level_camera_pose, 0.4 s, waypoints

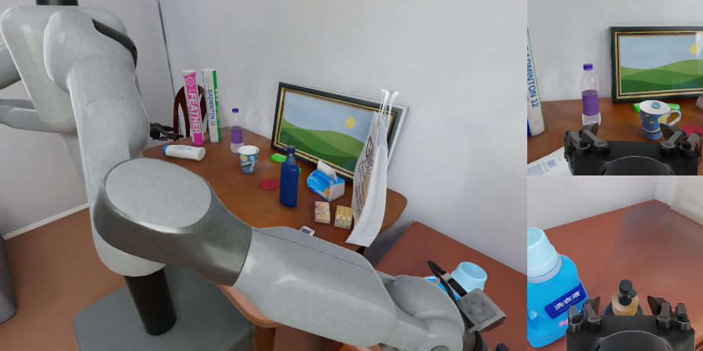R 421 537 249, 73 67 16, 21 0 -98, 70. L -341 403 1014, 82 28 51, 53 -1 -85, 89. Camera 614, 0 51 86, 100 0 0
R605634312573567516521500402070 L415601504582528551553499415089

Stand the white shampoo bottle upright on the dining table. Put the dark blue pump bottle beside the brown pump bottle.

R586620314572566520528500404072 L397610506578532553562465430089
